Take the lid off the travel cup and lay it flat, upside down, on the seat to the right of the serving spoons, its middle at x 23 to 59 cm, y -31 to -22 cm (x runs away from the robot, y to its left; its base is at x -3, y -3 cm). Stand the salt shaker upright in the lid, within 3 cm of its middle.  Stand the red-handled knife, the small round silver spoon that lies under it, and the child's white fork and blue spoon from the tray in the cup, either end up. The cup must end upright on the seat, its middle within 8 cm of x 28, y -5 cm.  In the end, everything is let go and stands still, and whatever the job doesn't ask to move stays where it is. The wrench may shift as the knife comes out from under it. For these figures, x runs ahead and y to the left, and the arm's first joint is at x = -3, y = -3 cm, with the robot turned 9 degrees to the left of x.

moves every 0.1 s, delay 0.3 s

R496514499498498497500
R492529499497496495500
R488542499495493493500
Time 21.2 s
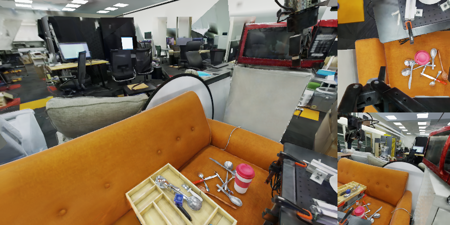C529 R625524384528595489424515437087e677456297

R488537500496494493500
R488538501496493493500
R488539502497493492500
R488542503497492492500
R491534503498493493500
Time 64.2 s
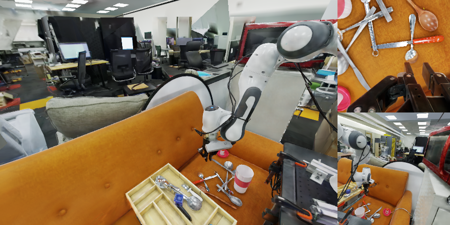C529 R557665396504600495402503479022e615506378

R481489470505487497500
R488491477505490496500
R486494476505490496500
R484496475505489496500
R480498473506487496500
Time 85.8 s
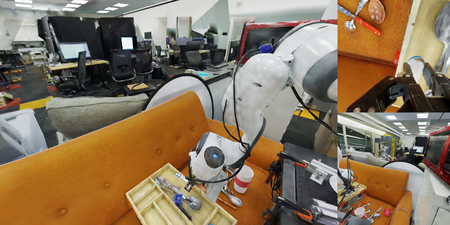C529 R530664363489594533439520424023e583507329

R546478507497491486490
R545478509497491486490
R546477510497490486490
R542479511498491487490
R543479512498491486490
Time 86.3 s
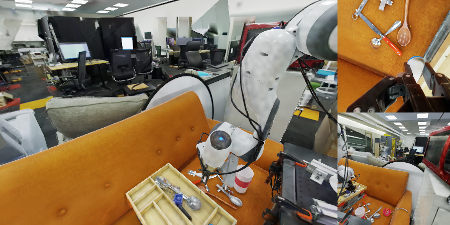C529 R549657365504596528455526415023e591494340

R543479512498490485490
R537481511498491487490
R537481512498491487490
R539481514498491486490
R533484513498492488490
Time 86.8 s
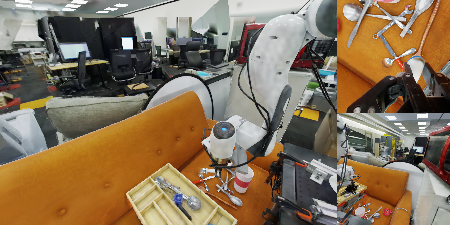C529 R565651369519595525473530408023e599486346

R534484514498492487490
R536484514498491486490
R528486513499493489490
R530486513498491488490
R533486515498490486490
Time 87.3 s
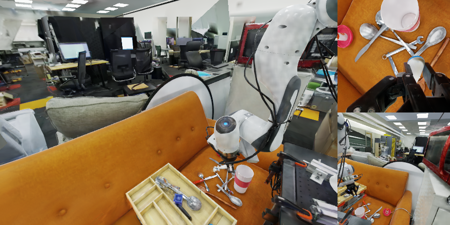C529 R581646372533591525492529405023e605481348

R525489513499493489490
R527489514499492488490
R530490515499491486490
R522492513499493489490
R521493514499493490490
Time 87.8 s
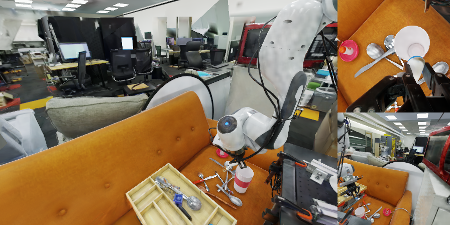C529 R594642375546585526510524404023e608479349

R520494514500493490490
R520494515500493490490
R512496514501495494490
R509498515501495495490
R508499516502495496490
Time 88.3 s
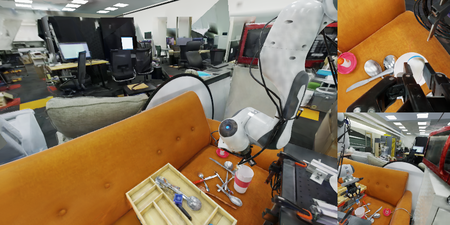C529 R605639377557577528526516405023e608478349

R508499516502495496490
R506500517503496497490
R505501517503496497490
R504501517503496498490
R503502517503496498490
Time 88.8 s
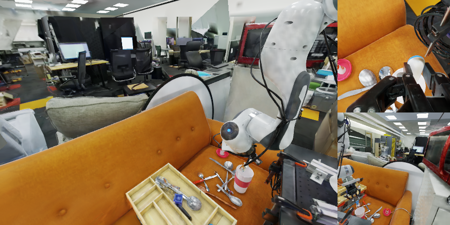C529 R611638377562573530533511406023e608478349

R503502517504496498490
R500503516504497499490
R497504515504498500490
R494504515504499501490
R494505515505499502490
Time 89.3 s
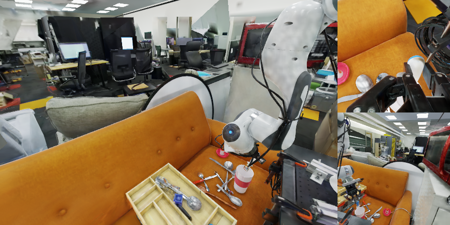C529 R615637378564570531537507407023e608478349

R493505515505500502490
R493505514505500502490
R493505512504500502490
R492505509504500502490
R493505504503500502490
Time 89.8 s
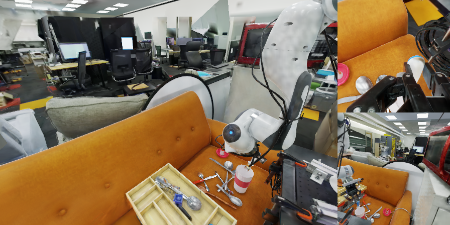C529 R615637380564569533538508408023e608479349

R495505501
R497503499
R499502499
hold
hold
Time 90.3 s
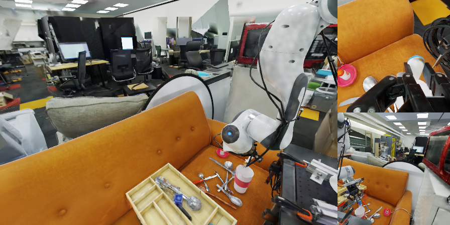C529 R613638382563569535538512408023e607480349

hold
hold
hold
R501499499
R501513499
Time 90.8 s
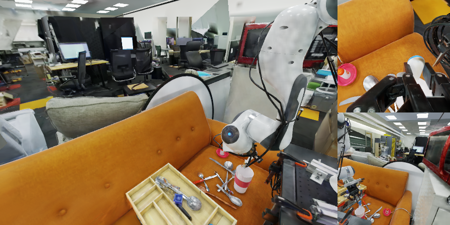C529 R613639382563569535538512408023e606481350

R501528499
R502541499
R502551499
R501557500
R499557501
R498554501
R497548502
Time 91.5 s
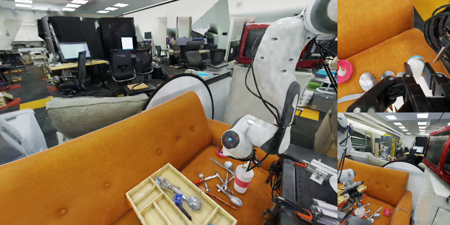C529 R614649381562570534538511408023e602489353

R496541502
R496532503
R496526503
R497521502
R497518502
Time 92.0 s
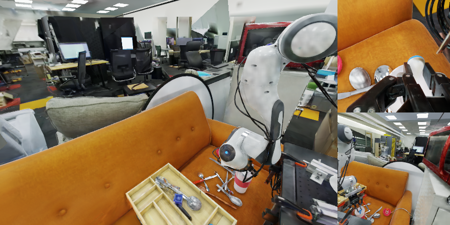C529 R614665381563570534538511408023e595503357

R498516501
R498515501
R499515501
R499515501
R499512500
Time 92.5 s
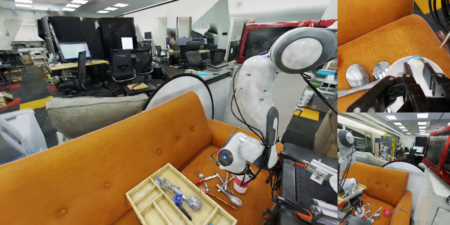C529 R614670382563570534538511408023e593509357

R499509500
R498507500
R498506500
R499506501
R499506501
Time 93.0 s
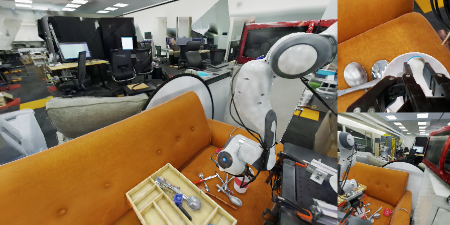C529 R614673382563570534538511408023e592511358

R499505501
R499505501
R499505501
R499505501
R499505501
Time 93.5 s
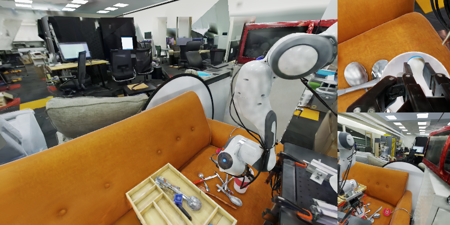C529 R614673381563570535538511408023e592511357

R499505501
R499505501
R499505501
R500505501500501500514
R500505501500501500511
R500505501500501500511
R500504500
R500503499
R500503499
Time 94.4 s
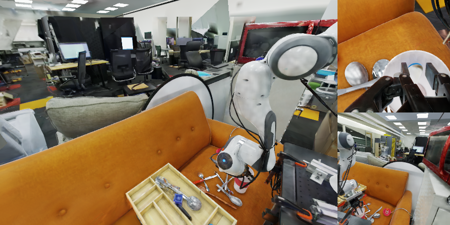C529 R614673382563569535538512408035e591512357

R500503499
R500503499
R500503499
R500503499
R500503499
R490484493
R481465486499500500500
R471462476498498501500
R467460467498496501500
R470462461498494500500
R483468468498495498500
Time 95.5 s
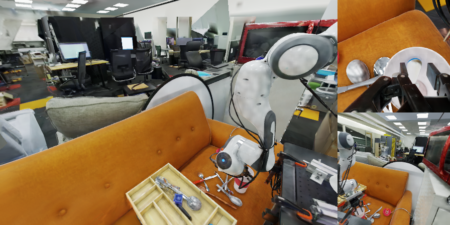C529 R609672380561571535538513408035e591510355

R486472468498496498500
R485474467498496498500
R481475464497495499500
R485476470498496499500
R483475470499495499500
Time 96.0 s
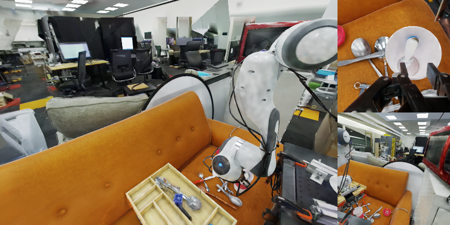C529 R596667369555574538544512411035e590505350

R482475469499495499500
R478475466499495499500
R483476472499496499500
R480476473499496499500
R478477472499495499500
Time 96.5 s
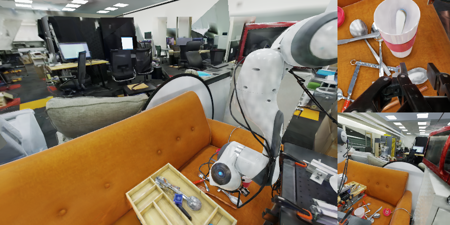C529 R586666357550578539550511414035e588503345

R474477469499494499500
R480478475500495499500
R479478473500495498500
R478478472499494499500
R474478469499494499500
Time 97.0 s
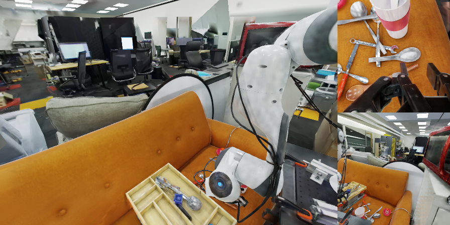C529 R575664345544580540555511417035e587502339

R480479475499495498500
R479479475499494498500
R478480473499494498500
R475480470499493499500
R481482475500494498500
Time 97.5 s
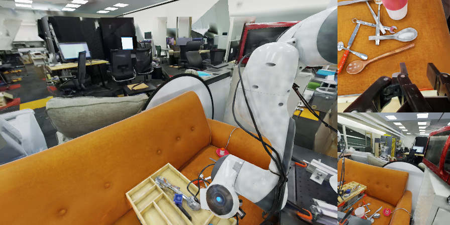C529 R566662335539583541559512420035e586501334

R480484473499494498500
R478486472499494498500
R474488468499493498500
R481490474499495497500
R480493472499494497500
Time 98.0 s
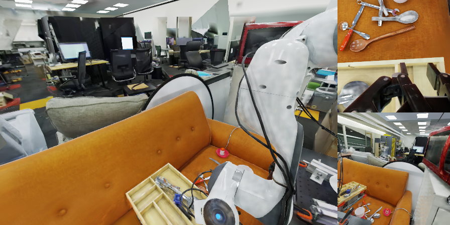C529 R555660325532585542564513424035e584501329

R479495471499494498500
R474497468498494498500
R480496474499495498500
R479498473499494498500
R477499472499494498500
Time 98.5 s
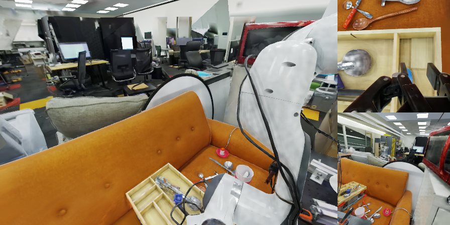C529 R545660314526587542569514429035e582504324

R475500470499493498500
R478499474500494498500
R481499477500495497500
R483499480500495497500
R485498483500495497500
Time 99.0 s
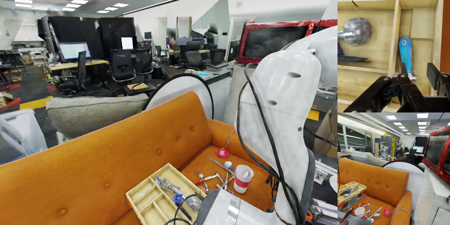C529 R535662303520589542573515433035e580509319

R488497485500496497500
R490496487500496497500
R493494490500497497500
R494493491500497497500
R495493493501497497500
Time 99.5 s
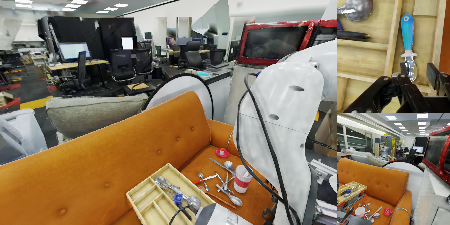C529 R529665297517589542575515436035e579514315

R495492493501497497500
R496493492501497496500
R497492494501497496500
R499492496501497496500
R501491498501498496500
